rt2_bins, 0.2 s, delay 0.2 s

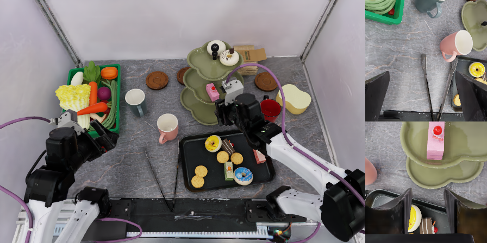R 321 -129 188, 82 37 -43, 43 -90 3, 45. L 176 267 230, 83 -8 -55, 22 -87 45, 92. Camera -167 -26 940, 50 5 -86, 2 -100 -5

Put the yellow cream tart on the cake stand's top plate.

0 115 132 117 118 135 147 117 128 128 128 128 128 128 2
